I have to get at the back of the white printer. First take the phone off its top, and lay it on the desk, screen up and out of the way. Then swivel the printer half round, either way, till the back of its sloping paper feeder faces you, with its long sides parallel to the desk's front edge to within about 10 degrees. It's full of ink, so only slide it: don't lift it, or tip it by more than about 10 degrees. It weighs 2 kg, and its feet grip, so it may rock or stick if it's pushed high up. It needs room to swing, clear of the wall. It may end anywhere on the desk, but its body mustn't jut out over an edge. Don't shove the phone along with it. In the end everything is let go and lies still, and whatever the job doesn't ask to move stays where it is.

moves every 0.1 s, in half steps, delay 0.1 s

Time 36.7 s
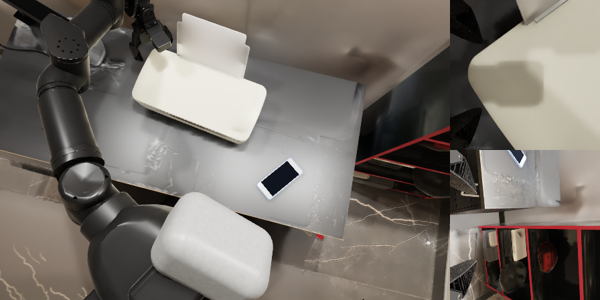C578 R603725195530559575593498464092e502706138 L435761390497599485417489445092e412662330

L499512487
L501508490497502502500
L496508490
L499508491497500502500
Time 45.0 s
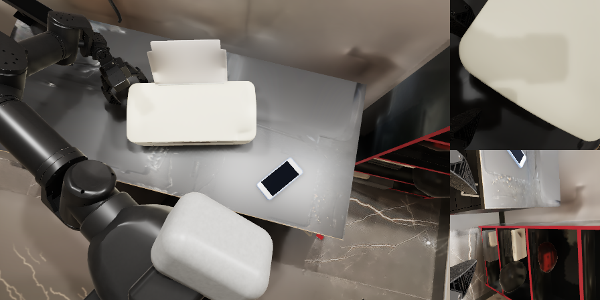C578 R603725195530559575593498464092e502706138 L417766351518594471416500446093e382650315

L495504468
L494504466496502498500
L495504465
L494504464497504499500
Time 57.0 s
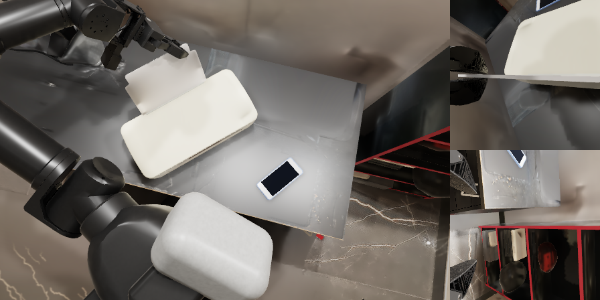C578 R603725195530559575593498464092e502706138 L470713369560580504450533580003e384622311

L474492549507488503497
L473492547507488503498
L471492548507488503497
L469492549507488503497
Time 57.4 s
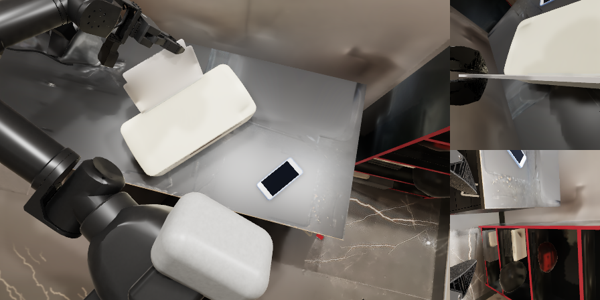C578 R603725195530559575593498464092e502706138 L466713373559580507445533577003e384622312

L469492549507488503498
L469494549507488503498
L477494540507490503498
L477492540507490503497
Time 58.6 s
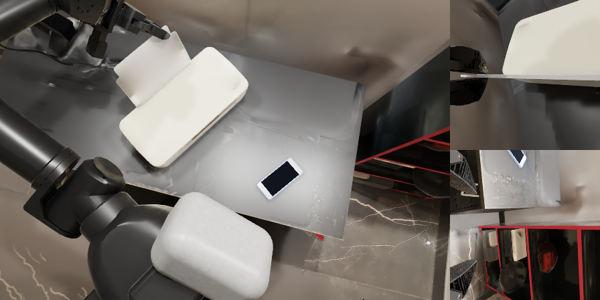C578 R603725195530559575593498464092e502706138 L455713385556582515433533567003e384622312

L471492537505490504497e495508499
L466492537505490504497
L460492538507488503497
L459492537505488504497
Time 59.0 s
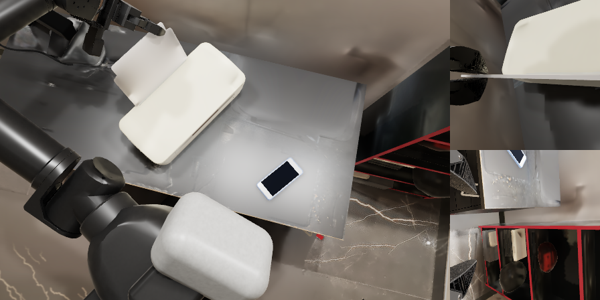C578 R603725195530559575593498464092e502706138 L451712387554582517430534563003e384623312

L456494539506488506497
L456494536506488506497
L456494536505486504497
L455494537505486504497
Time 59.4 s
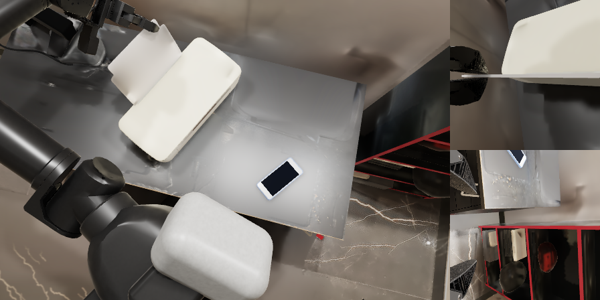C578 R603725195530559575593498464092e502706138 L446712390553583519426534558003e383622311

L453494531504488507497
L451492527504488507497
L448492527504486507497
L451494523503486505497
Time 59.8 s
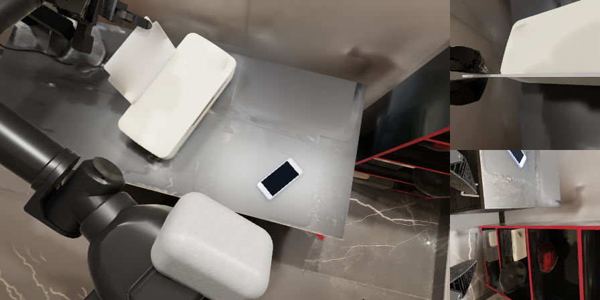C578 R603725195530559575593498464092e502706138 L440712392550584522422533553003e383621311

L453496519503488505497
L452496518503488505497
L454496516503488505497
L454496514500488504497
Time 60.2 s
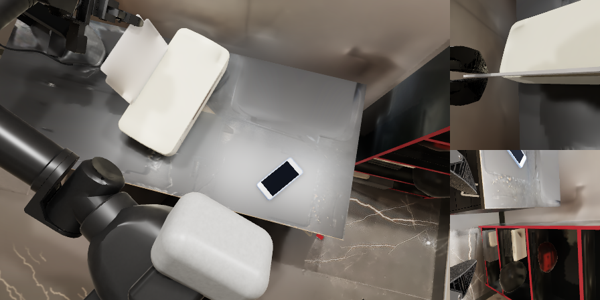C578 R603725195530559575593498464092e502706138 L434712394547584525418532547004e382620309

L454498514500488504497
L453498512500488504497
L454498509501488506497
L453498508501488506497
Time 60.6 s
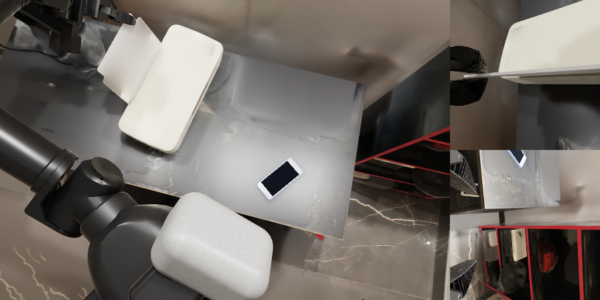C578 R603725195530559575593498464092e502706138 L428711395545585527414532540004e382618308

L455498507500490504497
L455500507500490504496
L455500507500488504496
L455500507499490505496
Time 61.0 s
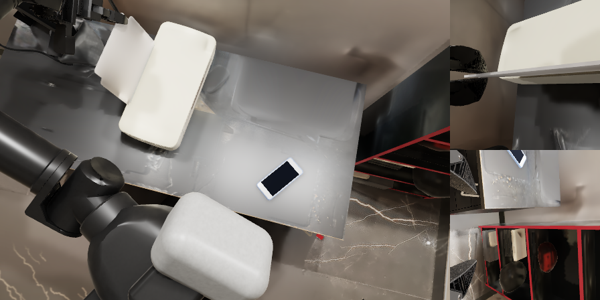C578 R603725195530559575593498464092e502706138 L422711395542586530412532535004e381617306

L464500506500494504496
L467500504500492504496
L466500502500492504496
L464500503500492504496
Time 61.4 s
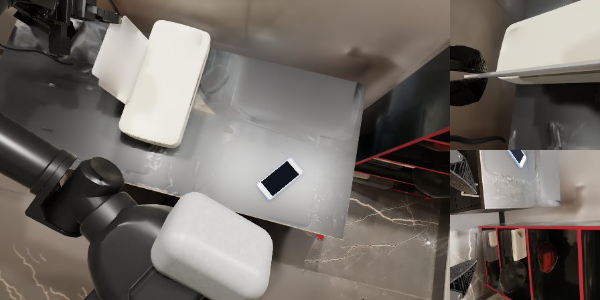C578 R603725195530559575593498464092e502706138 L418711395541586530410532531005e381616305

L466500502499492503496
L468500501499492503496
L468500501500494504496
L471500502500494504496
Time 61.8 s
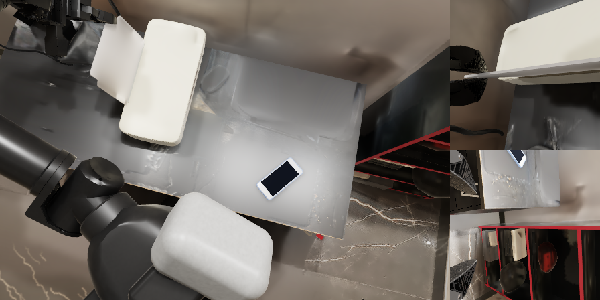C578 R603725195530559575593498464092e502706138 L414711394539586531409532527005e380616304

L475500501499494503496
L475500501499496503496
L475500501500496504496
L475500501500496504496
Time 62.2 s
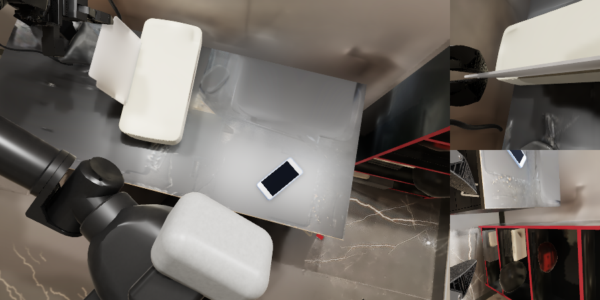C578 R603725195530559575593498464092e502706138 L412711394538587532408532524005e380615304

L478500502500496504496
L478500502
L478500502499496503496
L475500501499494503496
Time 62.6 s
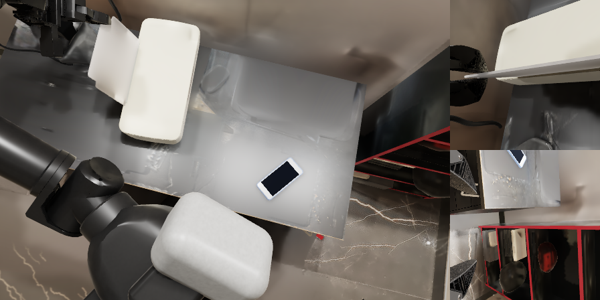C578 R603725195530559575593498464092e502706138 L410711394538587532408532523005e380615304

L478500502500494504495
L478500502500496504495
L478500502
L476500503500496504496
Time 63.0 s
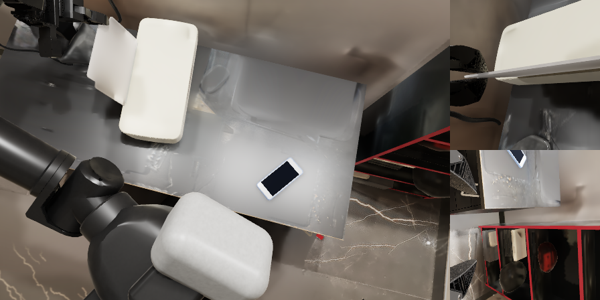C578 R603725195530559575593498464092e502706138 L409711394537587532408532521005e380615303

L475500501500496504496
L475500501
L480500503
L483500503
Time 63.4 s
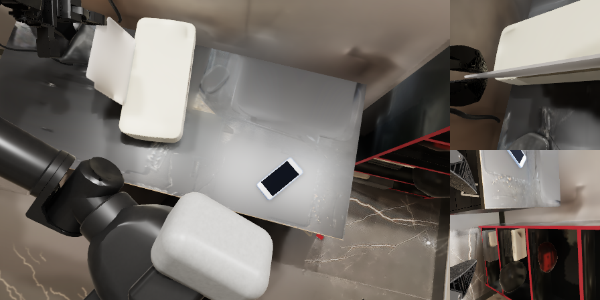C578 R603725195530559575593498464092e502706138 L408711393537587532407532520005e380615303

L483500503
L483500503
L483500503
L486500504
L490498504
L495498503
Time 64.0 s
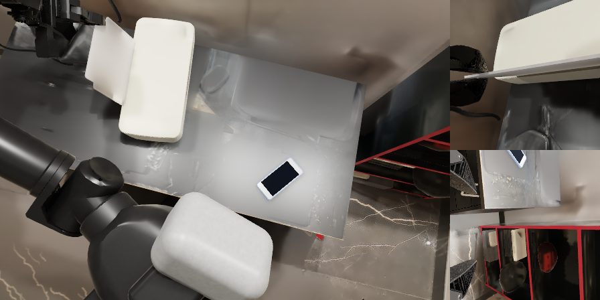C578 R603725195530559575593498464092e502706138 L406711393536588532407531520005e380614303

L497498502
L497498502
hold
L502498503
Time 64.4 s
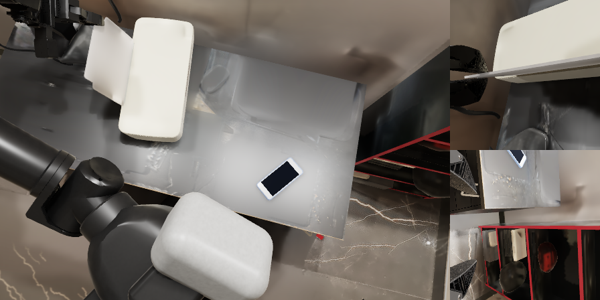C578 R603725195530559575593498464092e502706138 L405711393535588532407530519005e380614303

L502498503
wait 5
L497498499500498500496
L493498497500496500496
L489498493499494498496
L487498489497492499495
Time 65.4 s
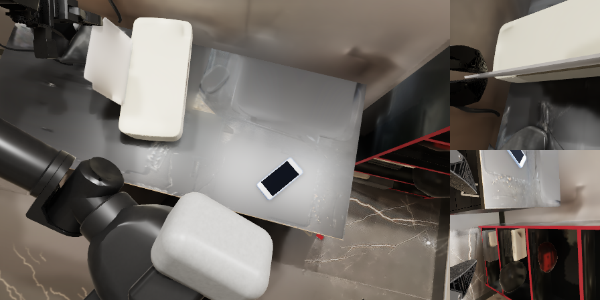C578 R603725195530559575593498464092e502706138 L404711393534588533406530517005e380614302

L483498484497490499495
L482500478497490499495
L483500475496490498495
L487502475496492498495
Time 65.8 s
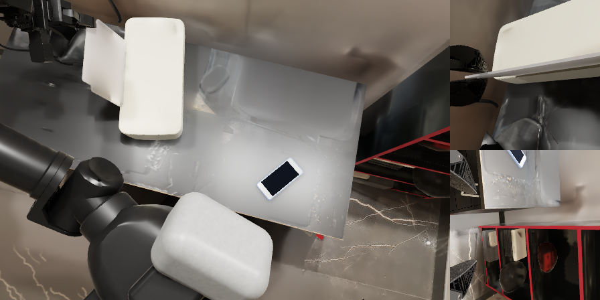C578 R603725195530559575593498464092e502706138 L398711390530589534405529509005e379612299

L488502477496492498495
L490502476495490496495
L489502474493490497495
L497502480496494498495
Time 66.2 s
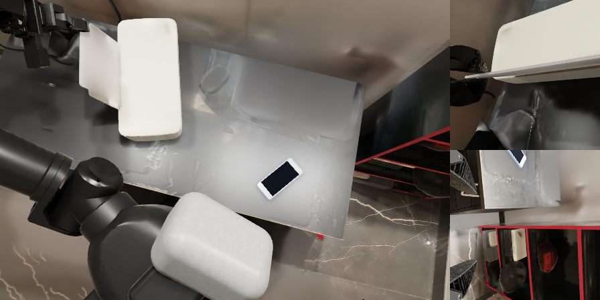C578 R603725195530559575593498464092e502706138 L393711386528590535404529501005e378609296

L499502479496496498496
L497502476495492496496
L493502474495490496496
L492502472495492496496
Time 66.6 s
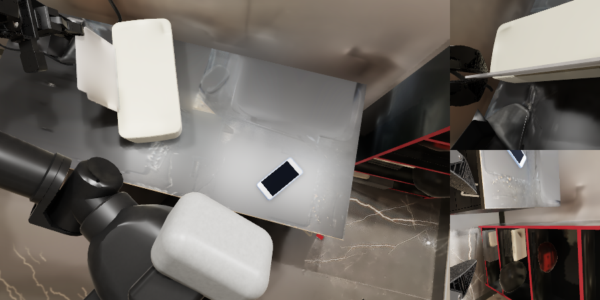C578 R603725195530559575593498464092e502706138 L390711383525590535404529495005e378608293

L494502471495492496496
L494502471495490496496
L495502473495490496496
L503502482495496496496
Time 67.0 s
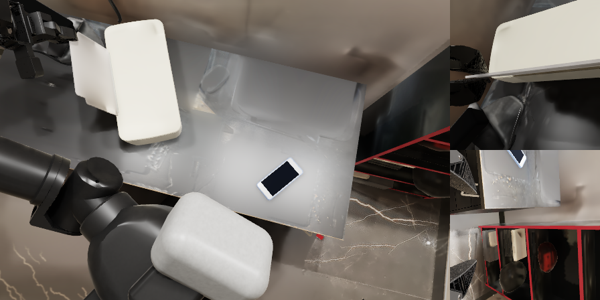C578 R603725195530559575593498464092e502706138 L386710379523591535405529487005e377606290

L502502480495496496496
L499502475497492495496
L496502470495490496496
L496502470495490496496
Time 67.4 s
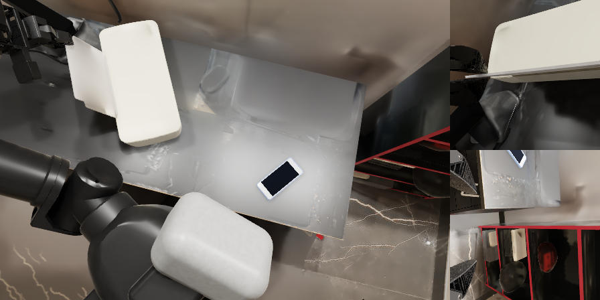C578 R603725195530559575593498464092e502706138 L383710375522591534406529481004e377604287

L497502469495492496496
L497502469495492496496
L497504472495490496496
L503504482497494495496
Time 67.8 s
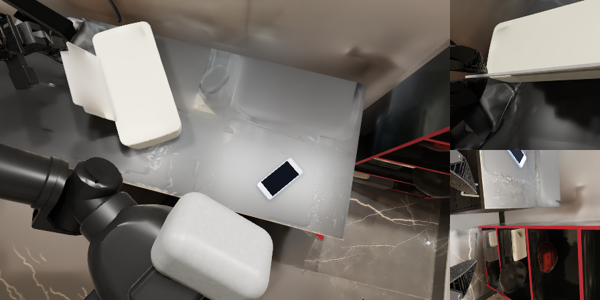C578 R603725195530559575593498464092e502706138 L380710370519592534408529474004e377602284

L504504479497494495497
L499504472495492496497
L498504466495490496497
L498504466495490496497
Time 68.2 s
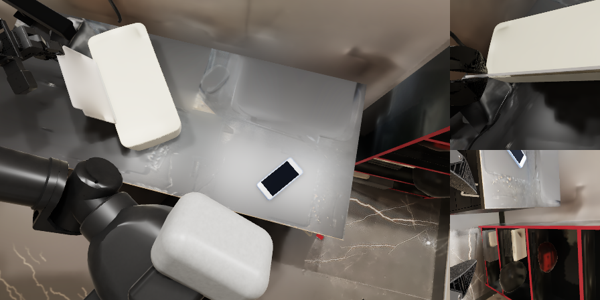C578 R603725195530559575593498464092e502706138 L378710366518592534410530468004e377600281

L498504466493492497497
L499504468495492496497
L497504464495490496497
L500504474495494496497
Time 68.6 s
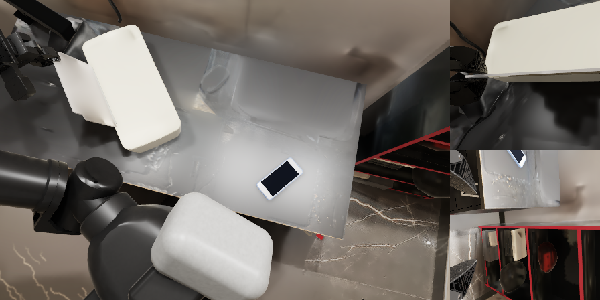C578 R603725195530559575593498464092e502706138 L375710361517593534413530461004e378598278

L500506474493494497497
L500506469493492497497
L498506462493490497497
L498504462495490496497
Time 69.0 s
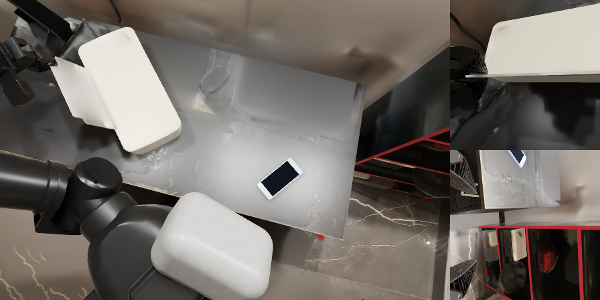C578 R603725195530559575593498464092e502706138 L374710357516593533416530455004e378597275

L499504463495490496497
L499506463493490497497
L498506466493490497497
L502504476495494496497
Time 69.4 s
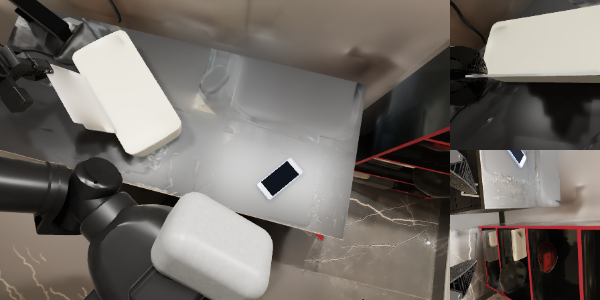C578 R603725195530559575593498464092e502706138 L372710351515594532420530449004e379595272

L502506473495496496497
L502504468495494496497
L500504462495492496497
L502506461495490496497
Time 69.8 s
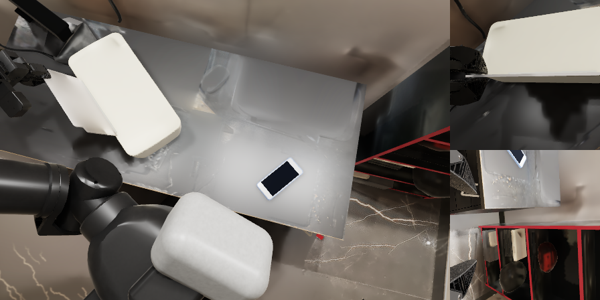C578 R603725195530559575593498464092e502706138 L370709347515594531422530445004e380594269

L503506463495490496497
L503506463495492496497
L503506463493492497497
L505506466493492497497
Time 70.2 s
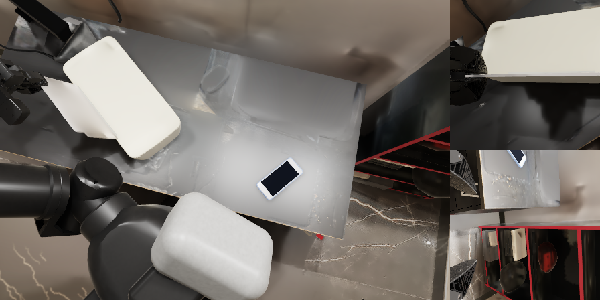C578 R603725195530559575593498464092e502706138 L369709341513594531427530439004e381592266

L507506465494492494497
L508506463494492494497
L508506460494492494497
L508506460494492494497
